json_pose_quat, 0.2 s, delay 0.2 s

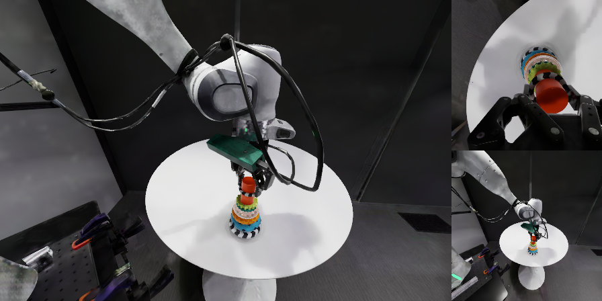R 547 -210 164, -1 0 -100, 3 100 0, 61. Camera 252 -419 488, 61 63 -48, 72 -70 -1
{"arm": {"position": [0.547, -0.210, 0.164], "rotation": [0.004, -0.014, -1.000, 0.001], "gripper": 0.061}}

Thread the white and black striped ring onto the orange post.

{"arm": {"position": [0.543, -0.208, 0.149], "rotation": [0.001, -0.008, -1.000, 0.000], "gripper": 0.021}}
